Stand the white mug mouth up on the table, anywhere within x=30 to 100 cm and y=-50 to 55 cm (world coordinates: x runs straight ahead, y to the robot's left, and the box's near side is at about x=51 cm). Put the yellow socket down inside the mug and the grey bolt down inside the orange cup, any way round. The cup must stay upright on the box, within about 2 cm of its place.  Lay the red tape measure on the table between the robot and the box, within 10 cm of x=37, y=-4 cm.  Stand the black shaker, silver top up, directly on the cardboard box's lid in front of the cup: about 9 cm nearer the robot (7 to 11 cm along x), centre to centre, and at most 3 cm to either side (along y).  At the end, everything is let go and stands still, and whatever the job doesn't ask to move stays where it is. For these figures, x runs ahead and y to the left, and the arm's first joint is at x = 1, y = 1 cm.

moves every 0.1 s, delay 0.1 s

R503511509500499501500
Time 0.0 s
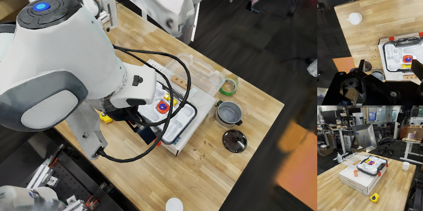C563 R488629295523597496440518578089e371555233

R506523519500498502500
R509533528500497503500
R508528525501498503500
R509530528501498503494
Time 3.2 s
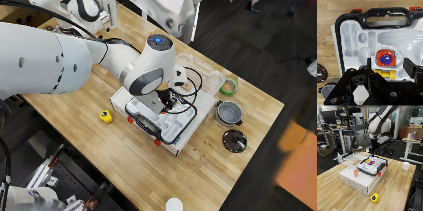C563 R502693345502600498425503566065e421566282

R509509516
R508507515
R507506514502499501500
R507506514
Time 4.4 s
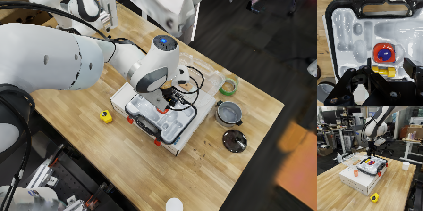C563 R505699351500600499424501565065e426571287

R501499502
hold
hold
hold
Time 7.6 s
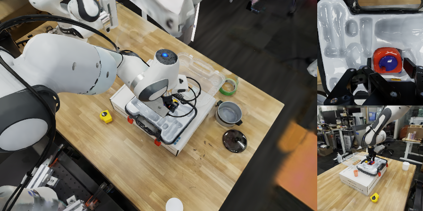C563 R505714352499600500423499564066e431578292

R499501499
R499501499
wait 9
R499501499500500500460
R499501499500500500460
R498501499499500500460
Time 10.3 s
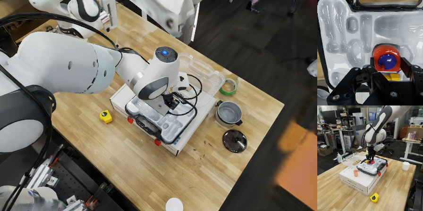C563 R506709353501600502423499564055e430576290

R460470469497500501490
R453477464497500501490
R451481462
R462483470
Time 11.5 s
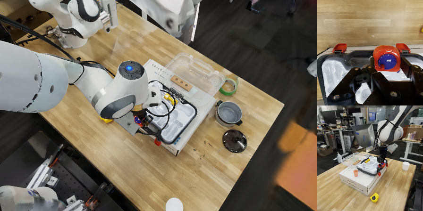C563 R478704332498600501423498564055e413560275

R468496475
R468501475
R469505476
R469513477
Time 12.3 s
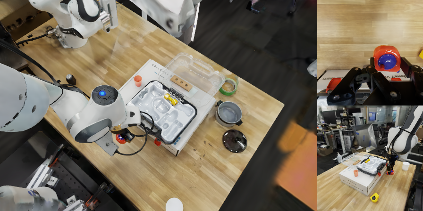C563 R461714317499600500423499563055e409557272

R490539494
R492545496
R494549497
R497548498
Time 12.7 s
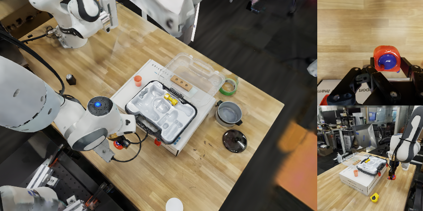C563 R457725314500600500423500564055e415562278

R500538500
R504533503
R506528505
R506525506
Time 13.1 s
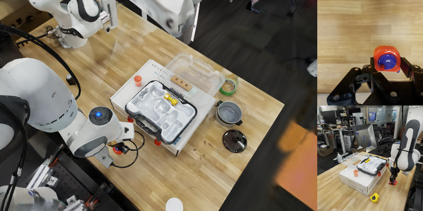C563 R455737312500600499423500564055e424570286

R506521506
R505518505
R505514506
R506512506
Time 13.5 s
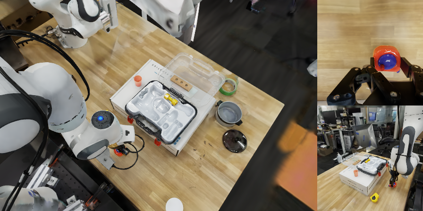C563 R454743312500600499423500564055e429575290

R506510506
R506509506
R505509505
R505507505
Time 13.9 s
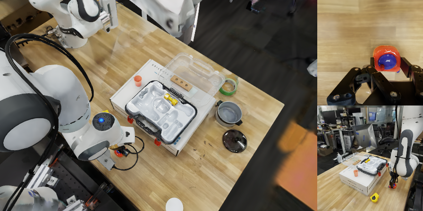C563 R454747311500600499423500564055e431578292

R506504505
R506501506
R506500506
R506500506
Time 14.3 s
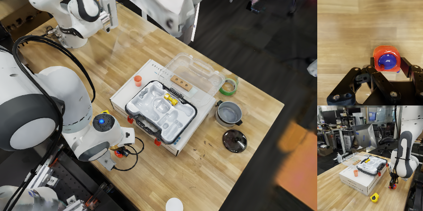C563 R454748311500600500423500564055e432579293

R506500506
R505500505
R503500503
hold
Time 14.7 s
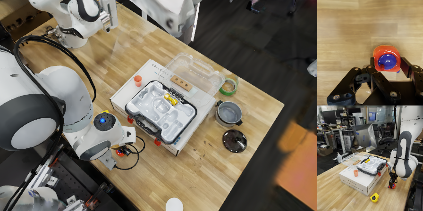C563 R456748313501600500423500564055e433580293

hold
hold
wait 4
R499500499499499501516
R499500499499500501516
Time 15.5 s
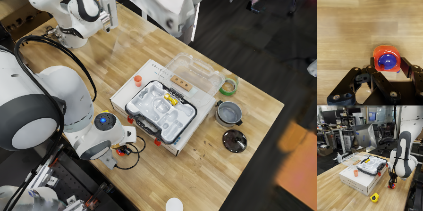C563 R456748313501600500423500564055e433580293

R499500499499500501516
R499500500500500501510
hold
hold
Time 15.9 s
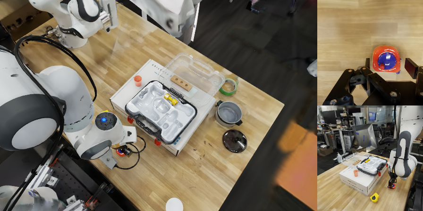C563 R455748313500600500423500564071e433580293

hold
hold
hold
hold
hold
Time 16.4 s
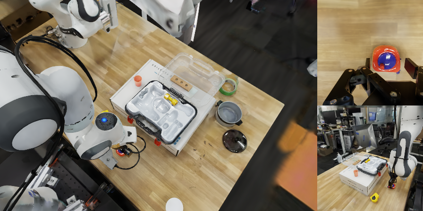C563 R455748313499600500423500564070e433580292

hold
R500478500
R500457500
R503448496499499500500
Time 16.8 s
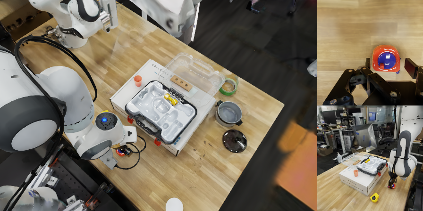C563 R456747313499600500423499564070e432578291

R504445490
R508452478497497500500
R512461469495495500500
R518472461494494501500
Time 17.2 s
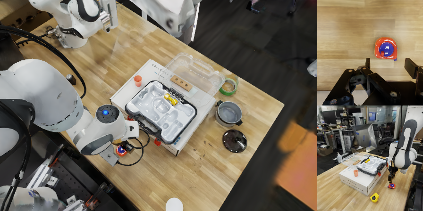C563 R459735312498600498422500563070e425569284

R522480459493493501500
R522486461493493502500
R524490462493492502500
R527492464493492502500
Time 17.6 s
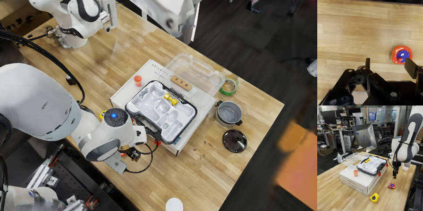C563 R466730300497600491418502557070e423565279

R530493464493492502500
R533494463492491502500
R534495464491490502500
R535496464490490503500
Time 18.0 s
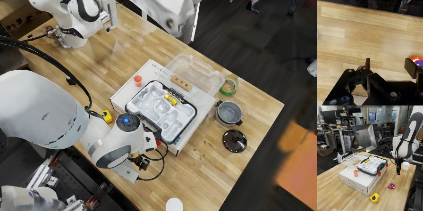C563 R475728289495599483413504549070e424565276

R536498466489489503500
R538500467488488503500
R538501470488488503500
R539502471487486504507
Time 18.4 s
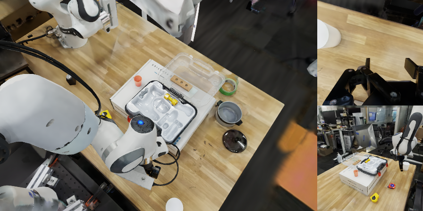C563 R484726278495596473408506539070e427566276

R541502472486485504507
R534502480488488503506
R536502482487487504500
R537501483485485504500
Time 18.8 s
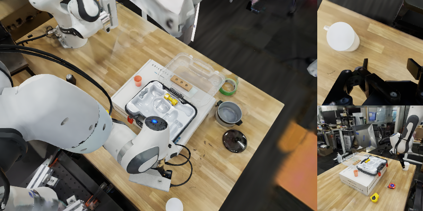C563 R494725270495592460403506525077e431570278

R530502489488488503500
R530502490488488503508
R528502491488488503508
R528501491488487503506
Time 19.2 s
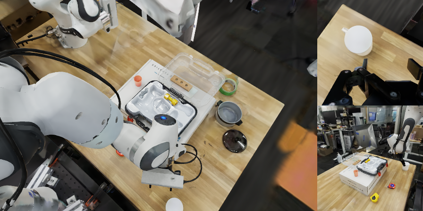C563 R503725265497586450401504513082e435574281

R522501495491491502500
R519501496493492501504
R517501497493493501500
R516500497493493501505
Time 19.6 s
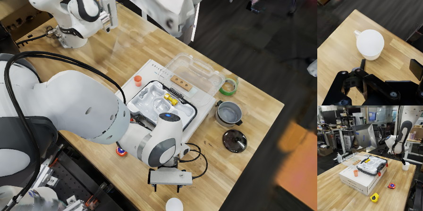C563 R508725262500582442400502503087e437577284

R515500498494493501500
R514500499494494501500
R513500499495494501500
R513500499495494500500
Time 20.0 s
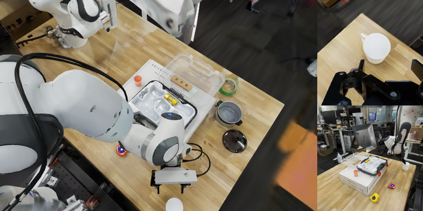C563 R512724260501579438400500498089e438579285

R512501500495495500500
R508501501496496500500
R506501503497498500500
R505501504
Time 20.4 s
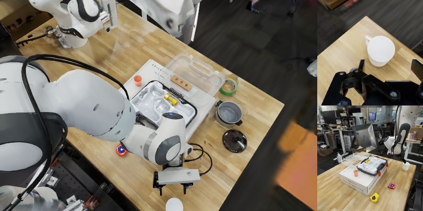C563 R514724259503577436400499494089e439581286

R504501504
R503501504
R502501504
R501501503
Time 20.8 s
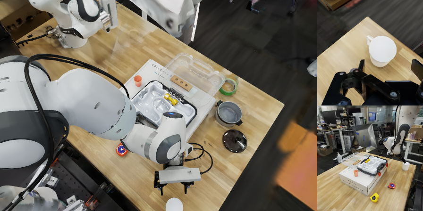C563 R515724260504576435400499493089e439582287

hold
hold
hold
hold
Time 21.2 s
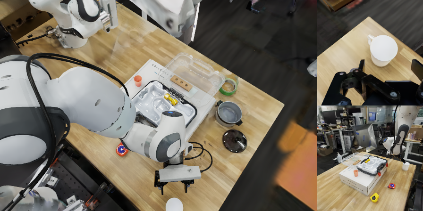C563 R515724260505575434400499492089e439582289

hold
R498500501
hold
hold
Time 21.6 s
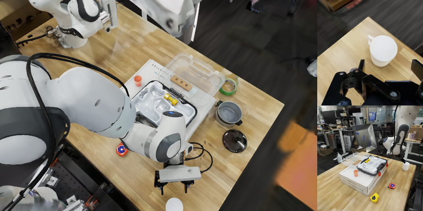C563 R515724260504575434400499493089e439583289

hold
R500512492
R500524483
R501535476
R503535478
R505534479
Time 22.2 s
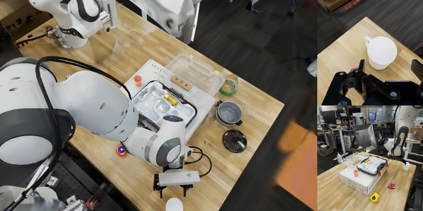C563 R514729256502575434400498494089e441585289

R507529483502498498500
R509525487502498497500
R509521489501498497500
R508518490501498497500
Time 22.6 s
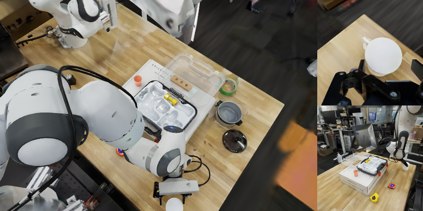C563 R514737250501575434400497495089e445590290

R508516492501498497500
R507514493501498497500
R507513493501498497500
R507513494501498497500
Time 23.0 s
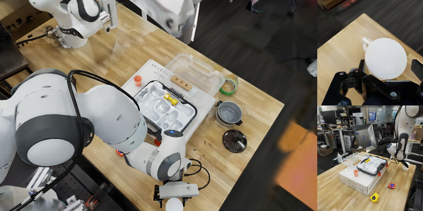C563 R514740248501575434400497495089e447593290

R507513494501498497500
R507511495501498498500
R507509496501498498500
R506507498501498497500
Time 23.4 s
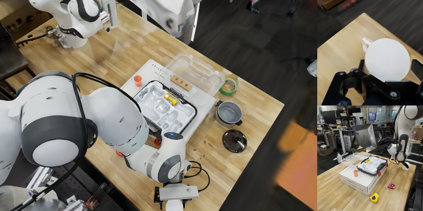C563 R514742247501575434400497495089e448595290

R506506499502498497500
R505505500502498497500
R505504499502498498500
R503504499
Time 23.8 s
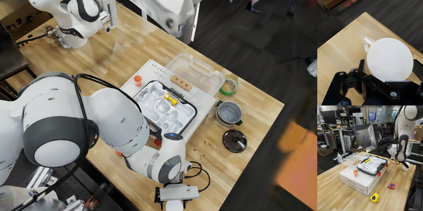C563 R515743247503575434400498494089e448596290

R501503499
R500502500
R499501502
R498500503
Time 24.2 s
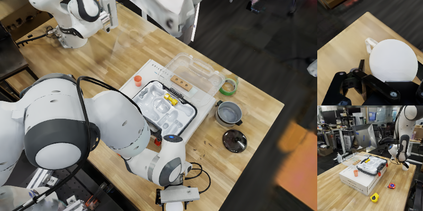C563 R516744246504576435400500493089e449596289

R498500502
R498500502
hold
hold
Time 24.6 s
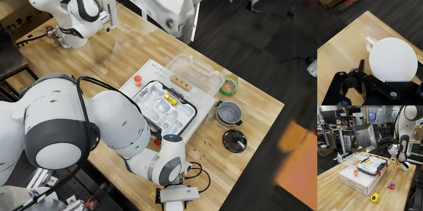C563 R516744246504576435400500493089e449596289

hold
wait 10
R499498500499500500460
R499498500499500500460
R499498500499500500460
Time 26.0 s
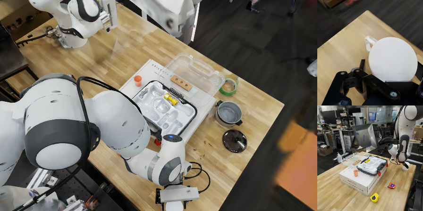C563 R516744246504576435400500493082e449596289

R499498500499500500460
R499499500499500500460
R499499500499500500460
R499499500500500500460
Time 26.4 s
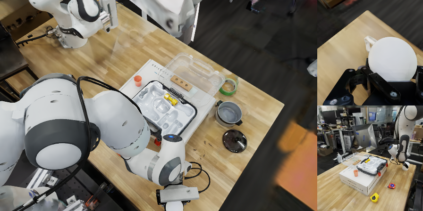C563 R516744246504576435400499493069e449596289

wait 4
R500490500500505493490
R500481500500510487490
R499479501501513482490
R497481502502515480490
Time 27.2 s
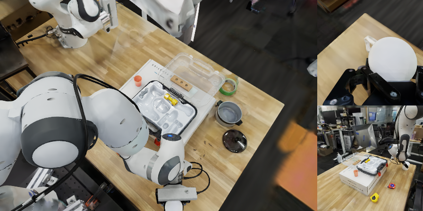C563 R515742246505576435400506499069e448594290

R496487504504515479490
R495492505505515478490
R495496505505515478490
R495497505505516478490
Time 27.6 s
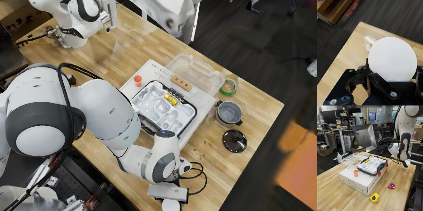C563 R514737248510575435405526516069e442591294

R496497505505516477490
R497498505505516477490
R498499505505515477490
R499500504505515477490
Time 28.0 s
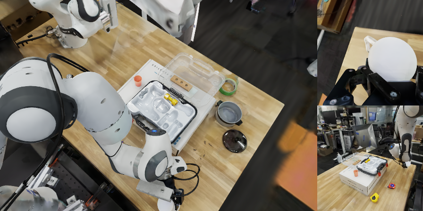C563 R510736250515575436417545533069e437590299

R500502504505516477490
R500503503505516477490
R502503504505516477490
R503503504505515477490
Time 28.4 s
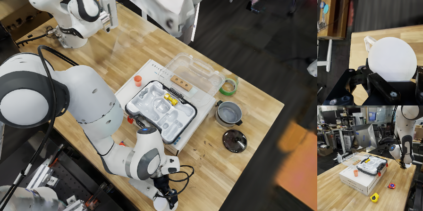C563 R507736252520574436435559548069e432592305

R504502504506515476490
R504502503506515476490
R505502503506515476490
R505501503507515476490
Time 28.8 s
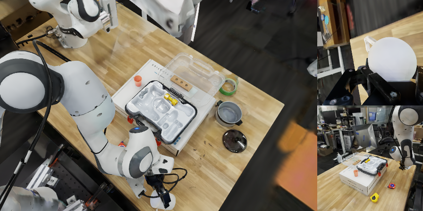C563 R504737254525573437458567561069e425596312

R506501503507514476490
R507501503507514476490
R508501503507514476490
R508501504507513475490
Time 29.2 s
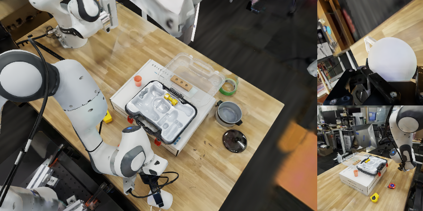C563 R501738256529572438484568572069e419600318

R509500504507513475490
R509500504507512475490
R510501504507512475490
R511501504508512475490
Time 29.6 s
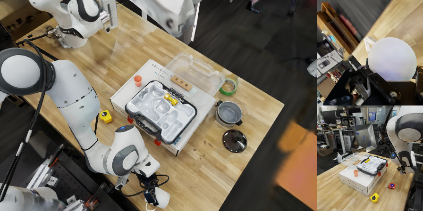C563 R499739257534570438511563577069e412606324

R511504504508512475490
R510507504508512475490
R511510503507509479490
R513511503505506483490
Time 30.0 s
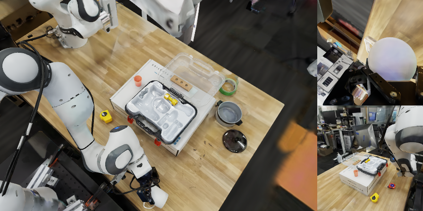C563 R497741258539567437536551578069e405613328

R515511502504503487490
R516510502504502489490
R518511503504501490490
R518511504504501490490
